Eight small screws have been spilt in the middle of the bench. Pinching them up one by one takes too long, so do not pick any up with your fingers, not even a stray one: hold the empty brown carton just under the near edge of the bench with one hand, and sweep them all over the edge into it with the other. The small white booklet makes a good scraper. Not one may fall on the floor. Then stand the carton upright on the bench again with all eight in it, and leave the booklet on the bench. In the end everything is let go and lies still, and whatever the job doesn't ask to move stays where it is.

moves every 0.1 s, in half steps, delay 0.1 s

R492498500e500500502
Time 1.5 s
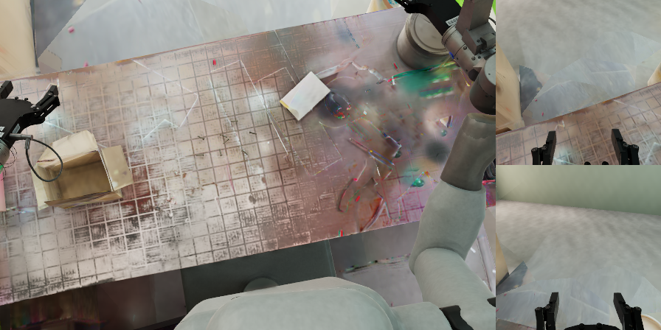C580 R570690371460526588591498542070e585713245 L409690316509557582599499489071e390675186

R465490504502494502500e497498507
R424478504503484507500e492496519
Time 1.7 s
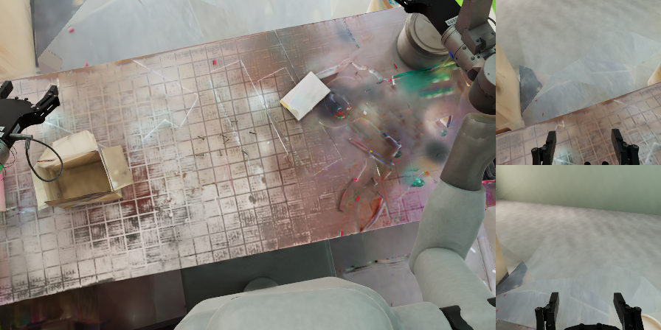C580 R567689371459526587590499543070e585713245 L409690316509557582599499489071e390675186

R387468503502478509500e487492528
R356460499502472509500e483490535
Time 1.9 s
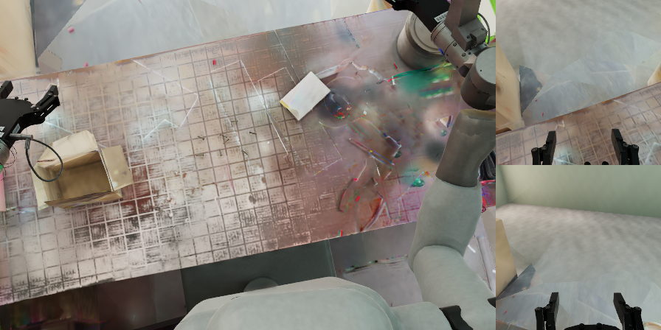C580 R557686371452524584587501549070e583712248 L409690316509557582599499489071e390675186

R325450489504464509500e480486543
R304442473504460509500e477482548
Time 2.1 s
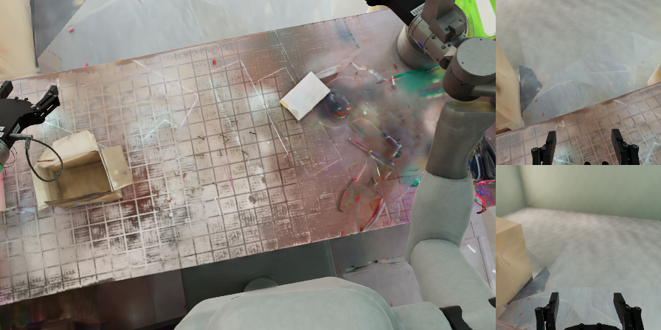C580 R540682370441521578580503559070e582711251 L409690316509557582599499489071e390675186

R287440454503456507500e474478552
R277442431501452504500e473474558
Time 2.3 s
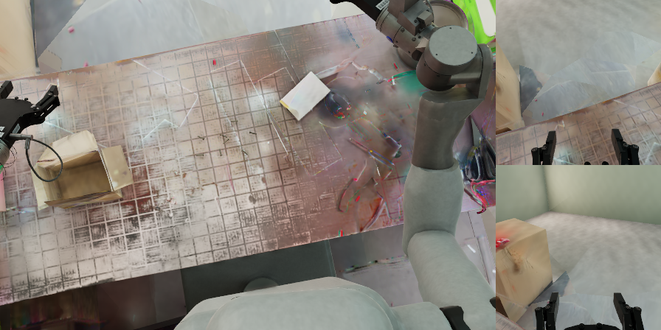C580 R519676366430518569570505571070e579709256 L409690316509557582599499489071e390675186

R275446409500450500500e472468560
R281456385501448496500e470464560
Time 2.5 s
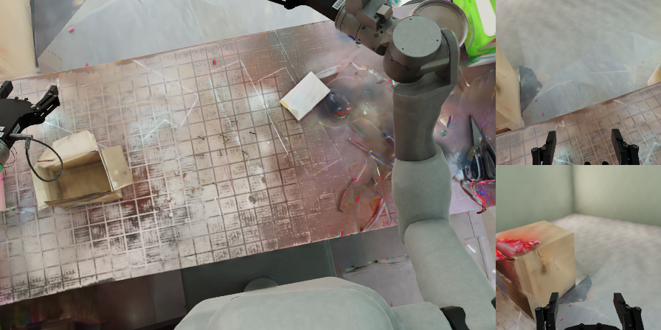C580 R497671357419518555557506582070e577706262 L409690316509557582599499489071e390675186

R291470365502446490500e470460560
R311490350501448484500e471456558
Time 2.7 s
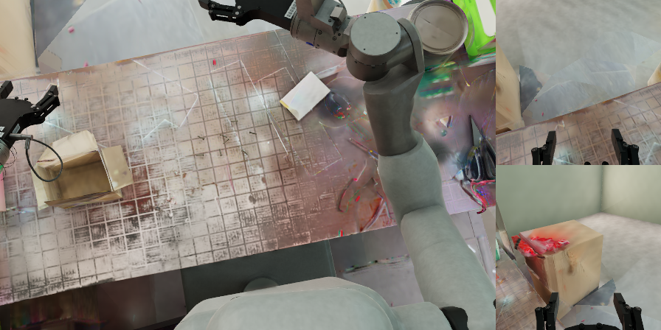C580 R475668343410520539540505591070e574703268 L409690316509557582599499489071e390675186

R331510340502450480500e471452556
R356530334502452476500e472452552
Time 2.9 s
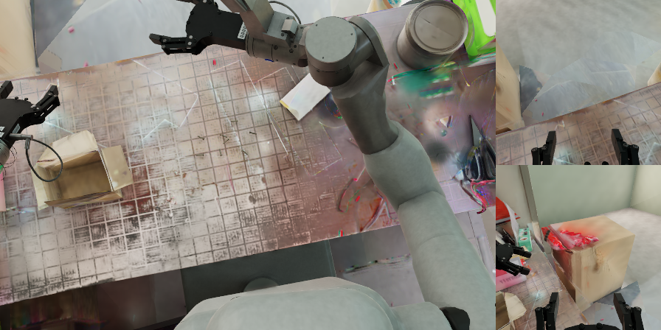C580 R458668327406526522524503597070e571698273 L409690316509557582599499489071e390675186

R384552340502456470500e473450548
R413568349502462468500e475448544
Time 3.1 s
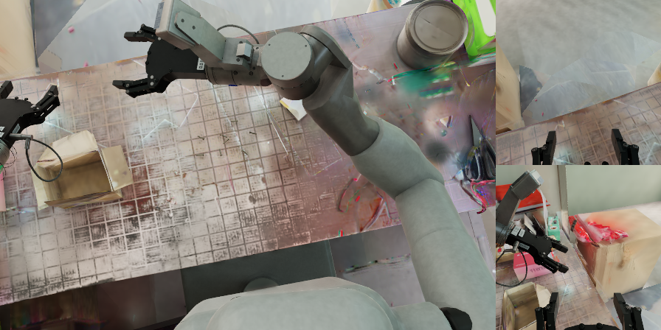C580 R446673310407535507508502600070e568693278 L409690316509557582599499489071e390675186

R438580364504466466500e478448539
R461590381507470465500e479450535
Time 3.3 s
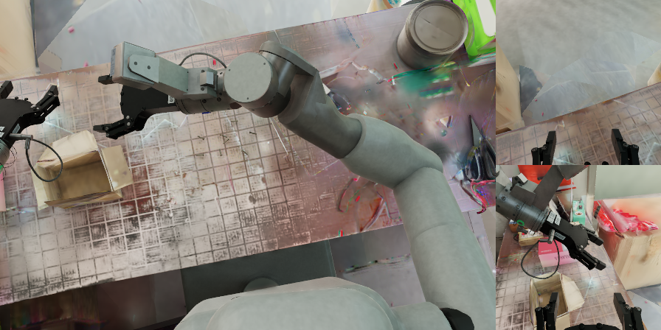C580 R439681296411546496496501600070e566688282 L409690316509557582599499489071e390675186

R480590401507476465500e480452531
R494588422506480469500e483458525
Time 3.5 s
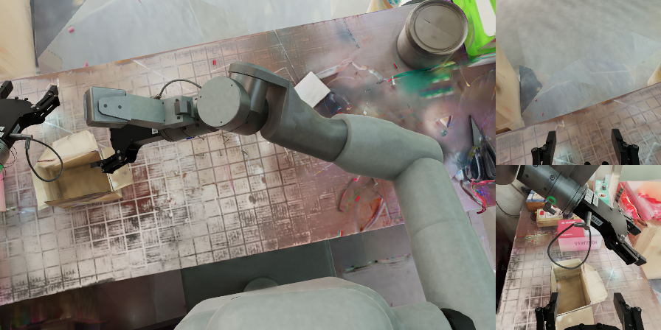C580 R437690285418556489487501599070e564684285 L409690316509557582599499489071e390675186

R505578442505484472500e488462520
R512566459506490477500e491470517
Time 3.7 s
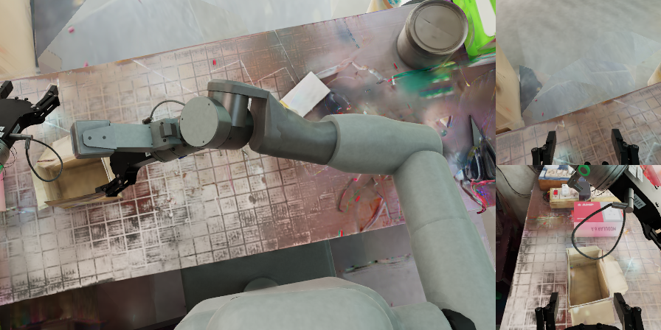C580 R438698279425564485481501598070e563680287 L409690316509557582599499489071e390675186

R511548474505494483500e492476511
R507530483504496489500e495486507
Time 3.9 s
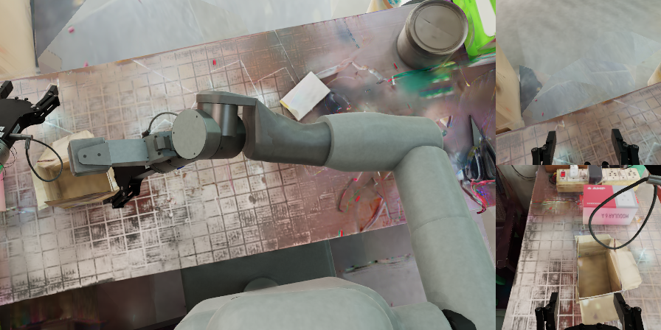C580 R439703276429569484479501598070e562678288 L409690316509557582599499489071e390675186

R503512494503498494500e495494503
hold
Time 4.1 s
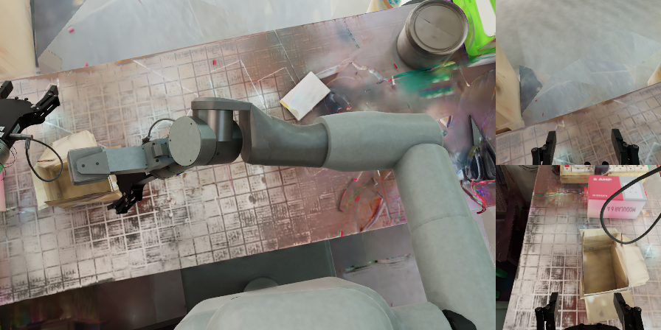C580 R439705275431571484478500598070e562677288 L409690316509557582599499489071e390675186

hold
hold
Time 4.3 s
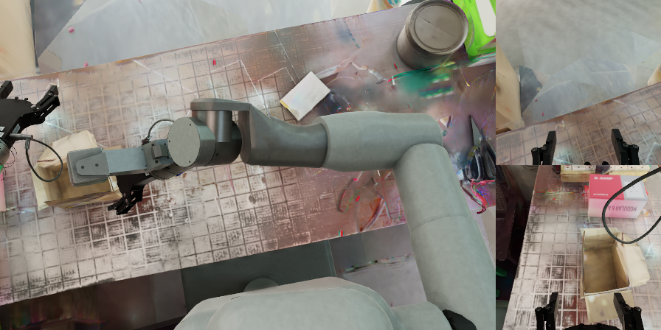C580 R439705275431571484478500598070e562677288 L409690316509557582599499489071e390675186

hold
R490518500500500500488
R480536496500498500488
R471556490498498500480
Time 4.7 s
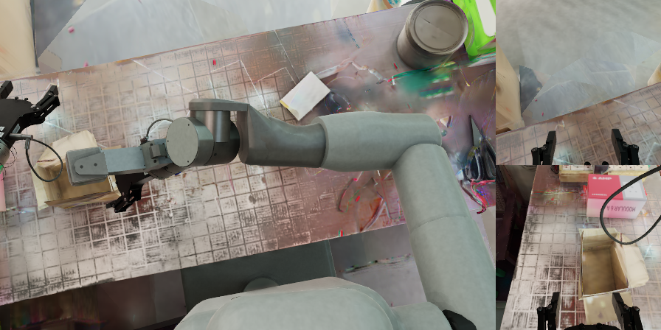C580 R437708275431570485477499597060e560678288 L409690316509557582599499489071e390675186

R465566489498498500486
R477548492498500498492e484494501
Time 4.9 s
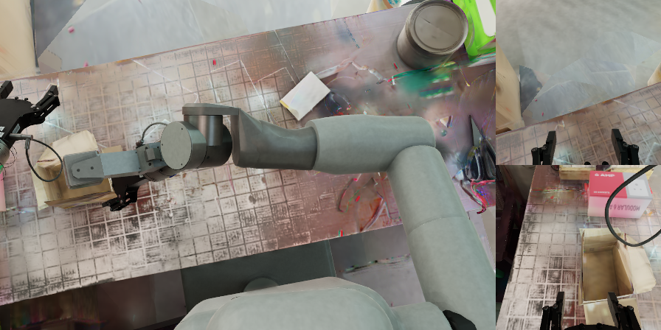C580 R434713274431570484477499597048e558679287 L409690316509557582599499489071e390675186

R479542492498500498487e483490503
R476542498502498500488
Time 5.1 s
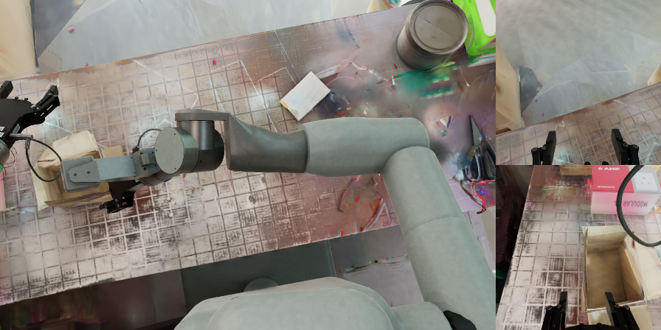C580 R432717273431570483477500597043e556678287 L409690316509557582599499489071e390675186

R482536497500498500492
R491526494498500498484
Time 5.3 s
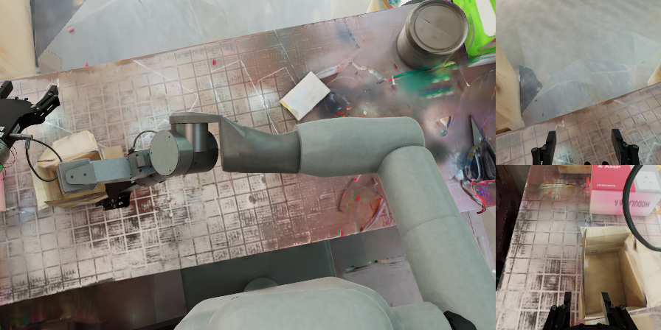C580 R430721273431570483476500597036e555678286 L409690316509557582599499489071e390675186

R491520496500500500485
R494516497500500500469
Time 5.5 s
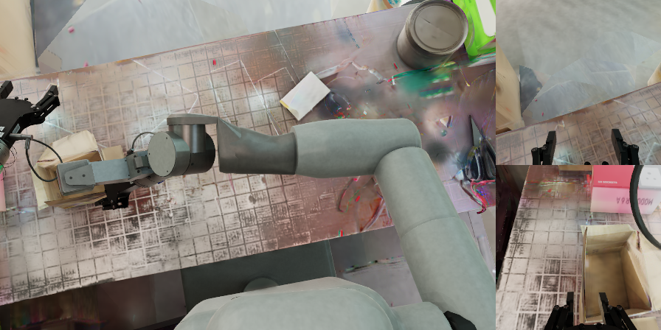C580 R429723273431571483476500597023e554679286 L409690316509557582599499489071e390675186

R500512498500500500476
R500506498500500500489
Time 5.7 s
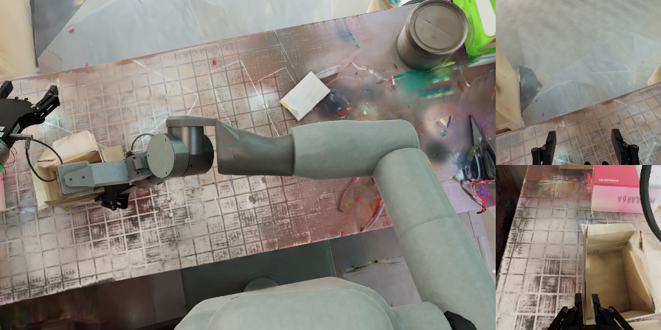C580 R428724273431571483476500597002e554679286 L409690316509557582599499489071e390675186

R500504498
R500504498
